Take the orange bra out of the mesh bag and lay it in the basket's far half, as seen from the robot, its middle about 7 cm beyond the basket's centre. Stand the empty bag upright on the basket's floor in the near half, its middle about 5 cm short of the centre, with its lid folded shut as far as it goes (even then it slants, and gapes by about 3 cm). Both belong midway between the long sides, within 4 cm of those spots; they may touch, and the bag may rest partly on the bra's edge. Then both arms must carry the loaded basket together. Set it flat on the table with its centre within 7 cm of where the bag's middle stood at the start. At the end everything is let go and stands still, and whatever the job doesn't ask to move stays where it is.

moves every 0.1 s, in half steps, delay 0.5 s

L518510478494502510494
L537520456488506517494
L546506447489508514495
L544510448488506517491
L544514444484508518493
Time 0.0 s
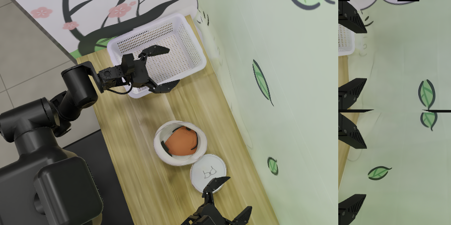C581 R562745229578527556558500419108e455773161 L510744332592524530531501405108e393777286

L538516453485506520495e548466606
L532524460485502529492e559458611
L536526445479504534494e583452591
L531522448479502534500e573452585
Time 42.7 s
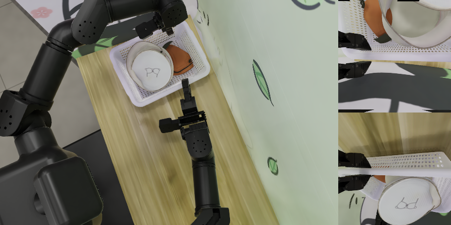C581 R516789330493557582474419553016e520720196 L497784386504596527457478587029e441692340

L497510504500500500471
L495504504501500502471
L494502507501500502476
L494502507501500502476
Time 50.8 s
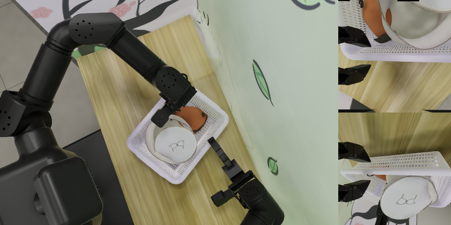C581 R541787268460556572456419538048e526710176 L499786315492596526425477562048e442688338

hold
hold
hold
hold
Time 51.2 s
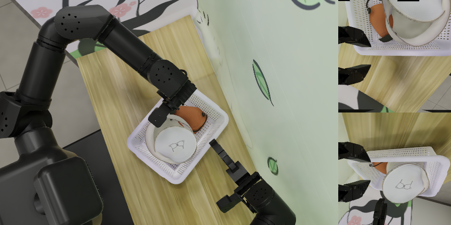C581 R541772265456558568452421537048e527701174 L498770313492596526425478562048e438681339

hold
hold
hold
hold
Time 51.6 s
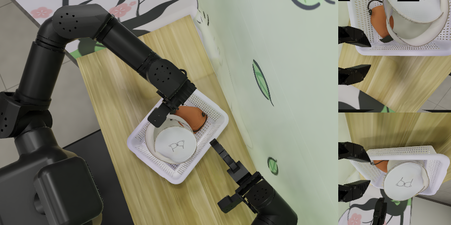C581 R541771266456558568451421536048e527700174 L498769313493596526425478562048e438680339

hold
hold
hold
hold
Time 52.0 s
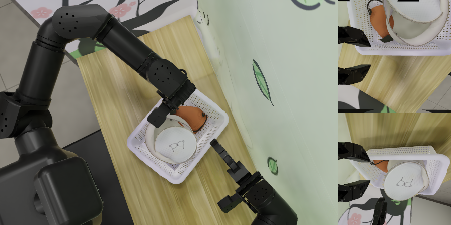C581 R541771266456558568451421536048e527700174 L498769313493596526425478562048e438680339

hold
hold
hold
hold
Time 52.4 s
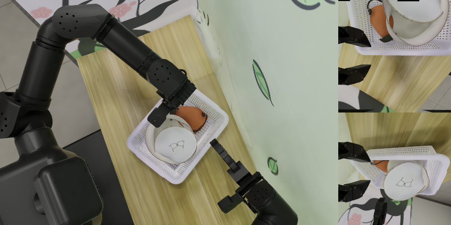C581 R542771265456558568451421536048e527700174 L498769313493596526425478562048e438680339

done
